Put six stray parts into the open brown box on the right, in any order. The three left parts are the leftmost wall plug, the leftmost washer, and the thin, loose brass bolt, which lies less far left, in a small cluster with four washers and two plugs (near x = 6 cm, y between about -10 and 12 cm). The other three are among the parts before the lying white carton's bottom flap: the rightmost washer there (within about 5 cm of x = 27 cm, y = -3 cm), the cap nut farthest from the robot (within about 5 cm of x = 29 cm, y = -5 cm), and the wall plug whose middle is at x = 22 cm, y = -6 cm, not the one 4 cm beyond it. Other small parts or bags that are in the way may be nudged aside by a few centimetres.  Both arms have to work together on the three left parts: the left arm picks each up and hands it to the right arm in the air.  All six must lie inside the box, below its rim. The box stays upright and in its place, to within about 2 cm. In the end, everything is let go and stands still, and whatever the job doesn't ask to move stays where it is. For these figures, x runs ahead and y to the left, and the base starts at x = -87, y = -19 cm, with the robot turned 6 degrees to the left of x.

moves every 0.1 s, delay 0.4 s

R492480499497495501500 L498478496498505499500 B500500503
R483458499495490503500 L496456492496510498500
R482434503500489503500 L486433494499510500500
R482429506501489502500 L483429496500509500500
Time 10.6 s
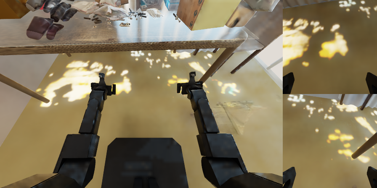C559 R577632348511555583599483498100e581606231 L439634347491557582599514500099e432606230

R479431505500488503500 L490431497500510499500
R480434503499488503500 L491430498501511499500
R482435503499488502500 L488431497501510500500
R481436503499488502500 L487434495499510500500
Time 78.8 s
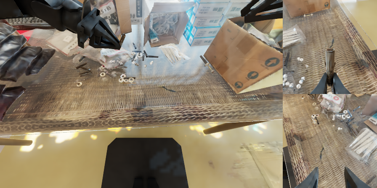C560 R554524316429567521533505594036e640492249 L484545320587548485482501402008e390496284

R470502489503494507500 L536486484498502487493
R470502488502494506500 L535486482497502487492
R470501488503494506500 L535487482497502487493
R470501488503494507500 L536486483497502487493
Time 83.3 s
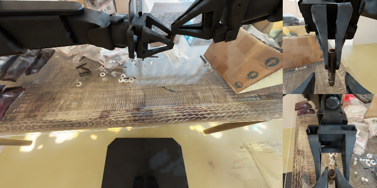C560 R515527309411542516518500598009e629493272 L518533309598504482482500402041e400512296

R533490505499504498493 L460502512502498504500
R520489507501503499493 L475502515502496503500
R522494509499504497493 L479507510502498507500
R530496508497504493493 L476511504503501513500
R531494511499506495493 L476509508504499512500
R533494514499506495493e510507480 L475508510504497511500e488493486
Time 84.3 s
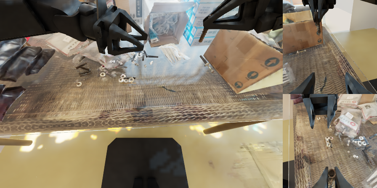C560 R534526310418555517522503598009e637494259 L500536309595522479478503403041e390506287

R531493513498506495493 L476509505503499511500
R532495512498506495493 L476509508503498511500
R536498511497506492493 L474510505503500513500
R532495511498506495493 L476508506503499511500
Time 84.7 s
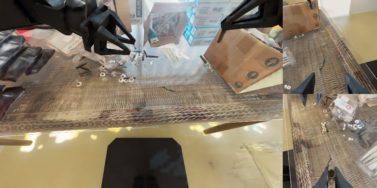C560 R546527312426565517526505596009e639495254 L492539309589539478475504403041e387502283

R532495512498506495493 L476507506503498511500
R535498511497505492493 L473510504504499514500
R531496511498505495493e502505496 L477508505503499511500
R532495511498506495493e502505496 L477507505503499511500e496496493
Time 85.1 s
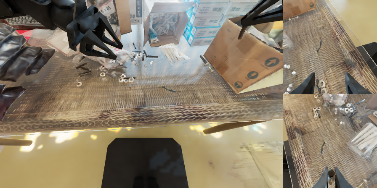C560 R558526315435573518533505594009e640495250 L482542309581555479472505404041e386498279

R535496510497505494493 L472511505503499513500
R531496510498505495493 L477506504503499509500
R532496511498506495493 L476507505503499511500
R536497510498505492493 L472510504504500514500
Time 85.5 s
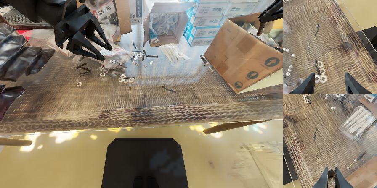C560 R570526319445581518538505592009e641496248 L474545310569570482469506405041e384494276

R531495510499505494493 L476509504503499511500
R531496511498506494493 L476508504503499511500
R535498510497505492493 L472510503504500514500
R530497510498505494493e496487501 L476508503503499511500
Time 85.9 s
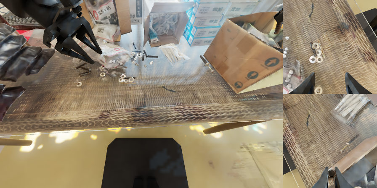C560 R583527321455588516543505590009e641496247 L465548310556581484467505406041e384492273

R529497511498505494493e493479502 L476508501503499511500
R533497510497504491493 L472511501504500514500
R529499510497505493493 L477508499503501511500
R529505510497505494493 L477510498502501512500
